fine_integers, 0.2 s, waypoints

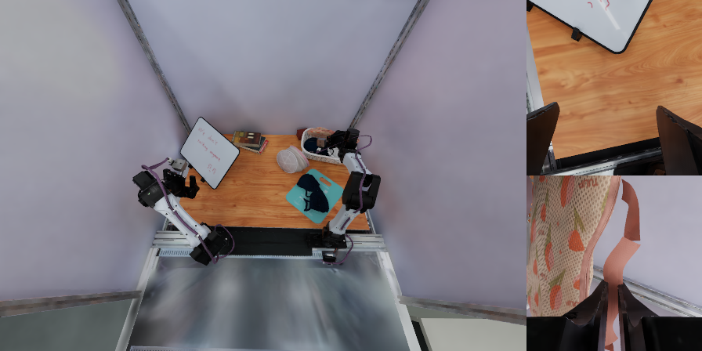R 552 -394 245, 92 16 -37, 34 20 92, 10. L 185 365 280, 76 -19 -62, -25 -97 -1, 84. Camera -172 14 967, 51 2 -86, 2 -100 -1
55201,-39388,24486,12407,16971,10302,1028,18512,36478,27950,27150,-3544,13270,8381

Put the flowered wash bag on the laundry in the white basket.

51894,-38023,21531,14113,17557,10028,0,18523,36488,27950,27146,-3564,13303,8440
